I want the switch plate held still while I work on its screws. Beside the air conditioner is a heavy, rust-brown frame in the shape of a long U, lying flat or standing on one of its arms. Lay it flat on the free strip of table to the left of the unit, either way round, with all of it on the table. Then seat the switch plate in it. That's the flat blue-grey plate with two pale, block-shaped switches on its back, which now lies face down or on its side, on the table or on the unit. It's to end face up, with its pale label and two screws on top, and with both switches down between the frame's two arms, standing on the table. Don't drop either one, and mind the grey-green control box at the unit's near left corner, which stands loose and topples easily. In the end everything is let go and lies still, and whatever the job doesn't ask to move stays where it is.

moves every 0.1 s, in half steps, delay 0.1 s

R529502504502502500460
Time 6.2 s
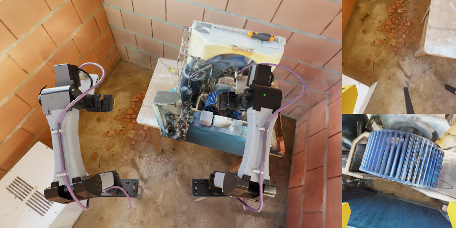C561 R562656346499587549600501501093 L428655344503586551600499495093

R557502508504506501460
R598506518508508500477
R619508527513504501500
R630516535516500501500
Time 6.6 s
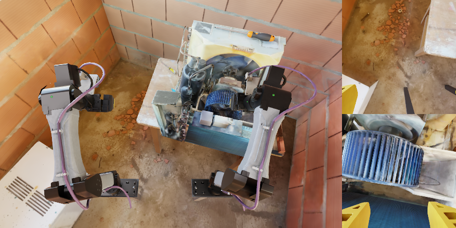C561 R577657345504587549600501490052 L428655344503586551600499495093

R633518539520496500500
R629528539524492499500
R627538538524490499500
R624556534522488499500
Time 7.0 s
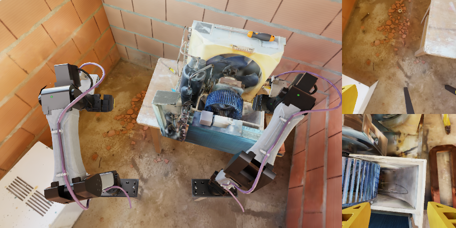C561 R601664347507584553599503483052 L428655344503586551600499495093

R622568533522488497500
R614582524522488497500
R608588515523488495500
R599596505523488493500
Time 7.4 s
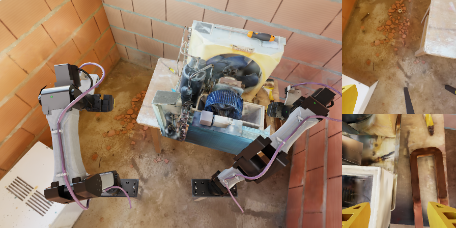C561 R621679347506582557598506482052 L428655344503586551600499495093

R594602498525488491500
R584608490524488489500
R577612485524486489500
R568602485524486487500
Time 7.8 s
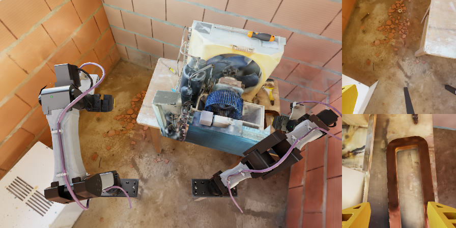C561 R634699342506579561598506482052 L428655344503586551600499495093

R561594487524486487500
R547572492524488487500
R536556498522488487500
R522526507518490490500
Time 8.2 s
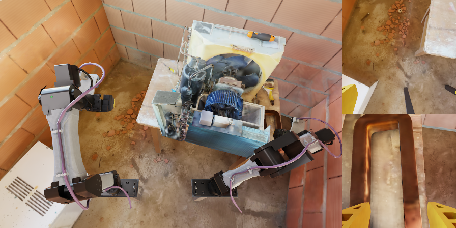C561 R642715337508575565598504483052 L428655344503586551600499495093

R511506512515490493500
R503496514512490497500
R496498511510492500500
R496500509509492502500
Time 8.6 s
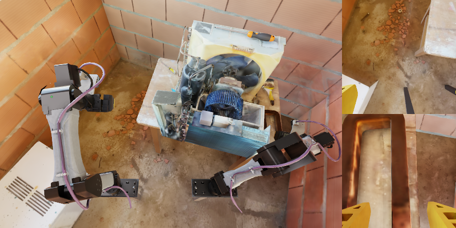C561 R644716337510573567599501485052 L428655344503586551600499495093

R496500509509494502500
R497502507507494503500
R499500504506498501500
hold
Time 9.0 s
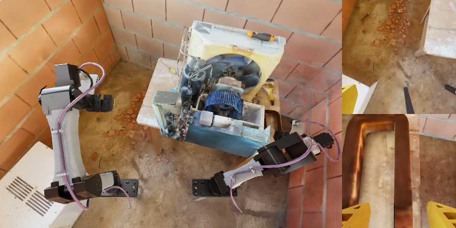C561 R643716338507571570599503487052 L428655344503586551600499495093

R500496502
hold
hold
hold
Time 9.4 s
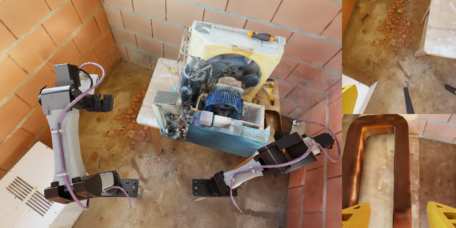C561 R643716339507570571599502488052 L428655344503586551600499495093

hold
hold
hold
hold
hold
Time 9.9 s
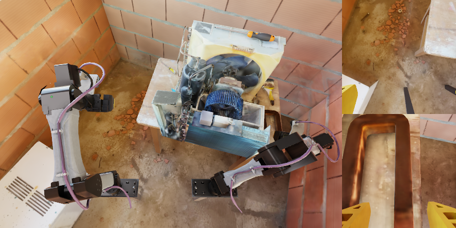C561 R643716339507570571599502488052 L428655344503586551600499495093

hold
R508514519502502500500
R514532536506502499500
R517546548506504499500
R511556553504502501500
R505548550
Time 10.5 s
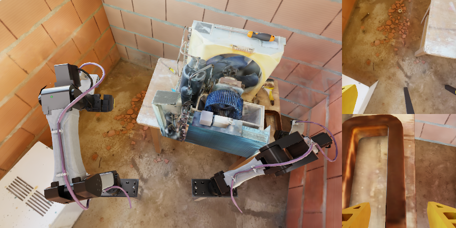C561 R645721343509568572599502487052 L428655344503586551600499495093

R507536543
R508522529
R508516519
R506512511
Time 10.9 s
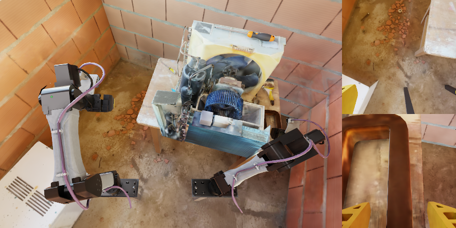C561 R645724347509567574599502487052 L428655344503586551600499495093

R506512509
R504514507
R504514507
R504512507
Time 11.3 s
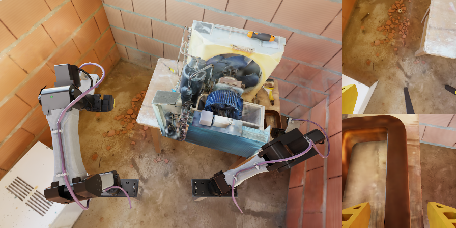C561 R646724347509567574599502486052 L428655344503586551600499495093

R503506505
R505498505
R509492502
R507492503
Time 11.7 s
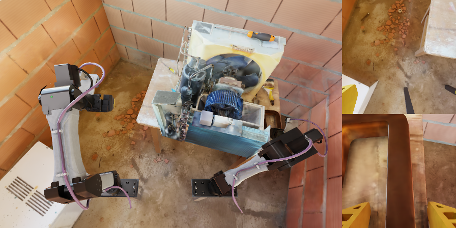C561 R645726348509568572599502486052 L428655344503586551600499495093

R506494501
R502496502
hold
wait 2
R500500498500500502460
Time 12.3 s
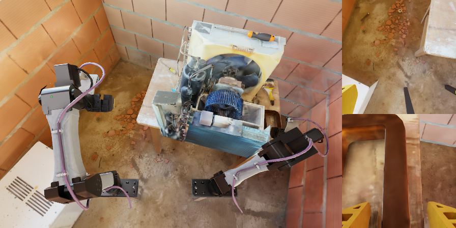C561 R646726348509568573599501486052 L428655344503586551600499495093

R500500498500500502460
R500500498500500502466
R502500498500500500477
R500500498500500500477
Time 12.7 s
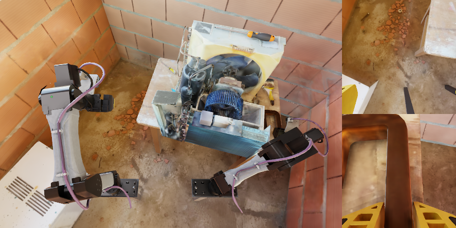C561 R646726348509568573599502486023 L428655344503586551600499495093

R500500498500500500477
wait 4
R509486504505500493490 L500500500500500500460
R521474510507500486490 L500500500500500500460
R528458514510500481490 L500500500500500500478
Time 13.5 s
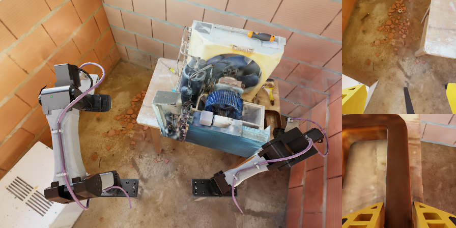C561 R646726348509568573599502486023 L428655344503586551600499495055

R534442517511500477490
R539408518513500475490
R544374521514500472490
R538332523517500474490 L502498502502502500500
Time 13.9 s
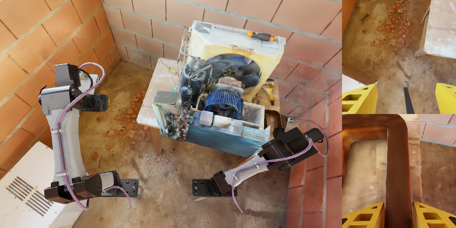C561 R646725348510569572599501486023 L428655344503586551600499495053

R529292529522498477490 L503496503504504501500
R505258544534498488490 L512486510515512503500
R486224558548498496490 L522474516526522505500
R470200568560496503490 L531462518534530507500
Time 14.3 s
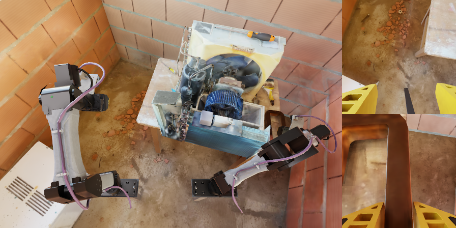C561 R650718346511574566598504479023 L428655345503585553600500494053

R455188575568494510490 L539450520542536507500
R437188575572486519490 L546444523546540506500
R420194566571482525490 L547446527546542506500
R403198554568478530490 L547444529546542506500
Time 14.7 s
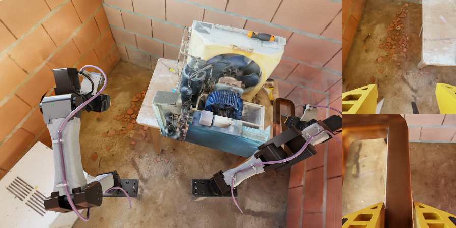C561 R649697352507567574595518475023 L432650347509575566598506480053

R389202543566474531490 L550444530548542506500
R373204536566472531490 L549442528549542508500
R359206531566470531490 L551440526549542508500
R340214525562470531490 L550436524549540508500
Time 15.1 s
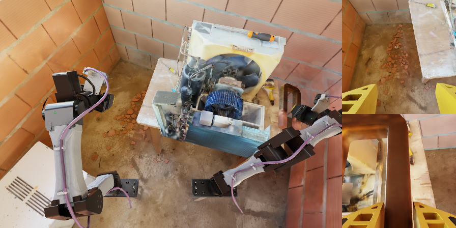C561 R643678356496560580590537477023 L437645351519562576593514466053

R326218519562468531490 L550436524549540508500
R310224513560468530490 L550438522549540508500
R299230509560468530490 L551436520549540510500
R292244502555466529490 L550436516549540510500
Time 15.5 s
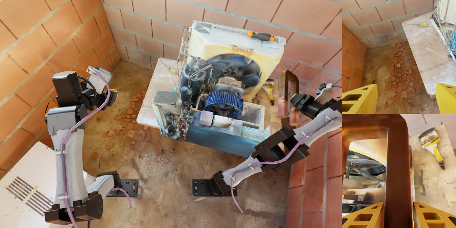C561 R632663359486554583583552481023 L442641354527551582587523456053

R287256499553466527490 L552434513551540509500
R284272494551466528490 L550434512551540509500
R281288488549466528490 L551434509549540510500
R279304481545464529490 L553432509549540510500
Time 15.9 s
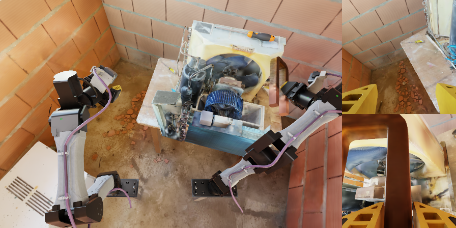C561 R609646363475548584576564486023 L447635357540535585578536448053

R279324474542462532490 L553434507551540509500
R285340471538460533490 L552436505551540509500
R290356468534460534490 L552438503551540509500
R296360467530460534490 L553434501552542511500
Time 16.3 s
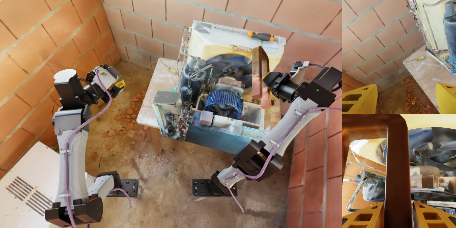C561 R585638364462545581567574491023 L453629360552521583568549445053

R300362464530458534490 L556438502552542513500
R304360463528456535490 L556444502552542513500
R309360460526454535490 L554450505550542514500
R316360462525452538490 L554452503552542513500
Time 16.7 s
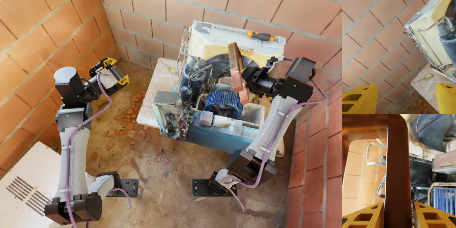C561 R560635364444543571553584490023 L459622361565507576555564447053

R320356463523450538490 L553450499554544513500
R325354468521448538490 L554450494554544513500
R330352473519446539490 L554450492554544513500
R336374480513446540490 L553454490554542515500
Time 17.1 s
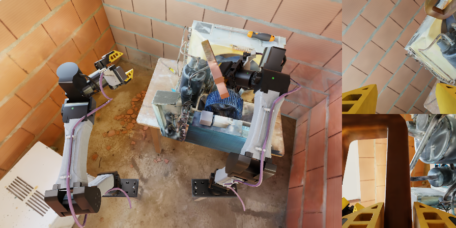C561 R535630366428542556542590487023 L465617363578495563543578454053

R338396482503448542490 L553452489554542515500
R344416481501452541490 L550448485556540514500
R349416482504454538490 L547444482558538514500
R371408481516462535490 L542446478554534513500
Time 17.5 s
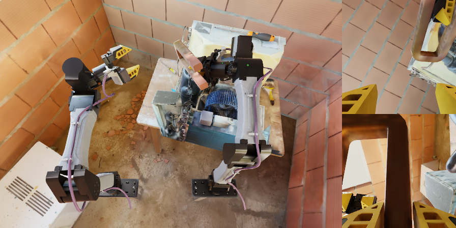C561 R512636368417544533535589469023 L472613365588488545530589465053

R390398485528468535490 L536452478547530510500
R419386483538474535490 L531460481537524508500
R435382483545476535490 L525468482528518506500
R453382480548478533490 L517476486517512504500
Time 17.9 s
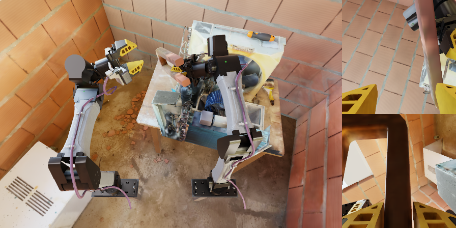C561 R499640370414544524532585459023 L476609363594484531522596481053

R466382477550478530490 L512482489509508502500
R474378475553478527490 L509488494502506502500
R478376474555478527490 L508492498
R478376474557478526490 L506494501
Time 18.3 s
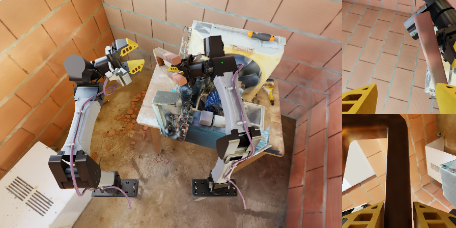C561 R498641370413544524531585456023 L476607362595484528520597485053

R478376474557478526490 L506494501
R478378474555478527490 L506496501
R480382472553478525490 L504498501
R481388469548478524490
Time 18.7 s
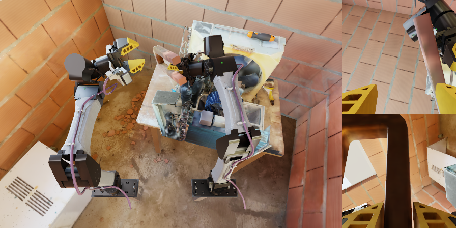C561 R497639371412541525530587461023 L477607361595484527520597485053

R485398468544480521490
R488412474539484518490 L498504502
R491434486532488514490
R492462502523492509490
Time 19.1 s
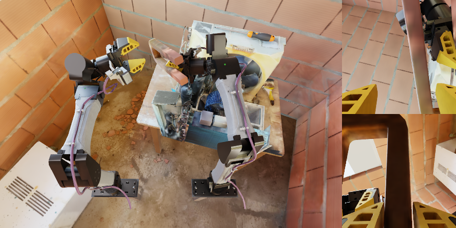C561 R496628367408531524525593473023 L477606362595484527520597485053

R495490515511496504490
R499514525
R502526526495506495490
R502530526493506495490
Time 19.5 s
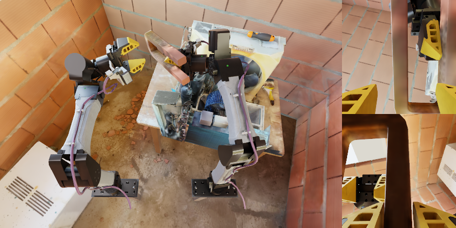C561 R494621364405524522521597485023 L477606362595484527520597484053

R502530526493506495490
R501530524493506495490 L522494506500494500500
R503528524493506495490 L543486511498490502500
R502526520493506495490 L559478518501488504500
R503518514495504497490 L561474526503482503500
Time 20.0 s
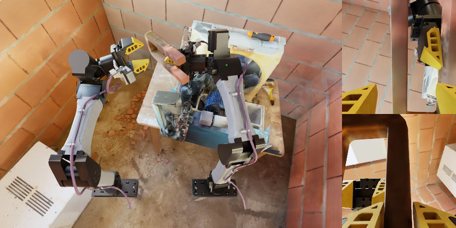C561 R494624367406526523522596483023 L484605361596486525519596481053

R503510505 L549488536502480502500
R502502498 L540502544500482502500
R501500494 L530508545500484502500
R501500494 L524500536502486502500
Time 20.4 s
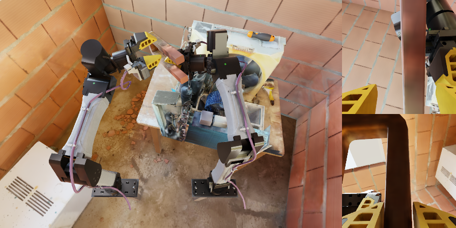C561 R494625368407527524523596482023 L492603364595487529519596480053

R501500494 L513494522506488501500
R501500494 L505490511508490500500
R499498494 L498490509510492500500
R500496492 L497488507510492500500
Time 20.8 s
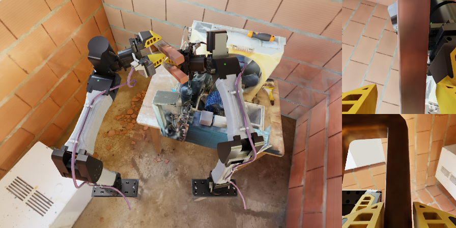C561 R494626368407527524523595481023 L494604366594488531519596479053

R501494494 L497488505510494500500
R501494494 L497488505510494500500
R498494492 L499488504510494500500
R498494492 L498490502508496500500
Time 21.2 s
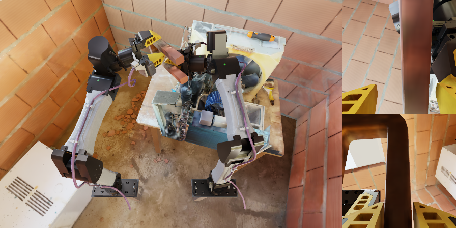C561 R494626368407527524523595481023 L494604367594488533519596481053

R501494494 L500492500506498499500
R501494494 L500496500
R501494494 L502498498
R499494494
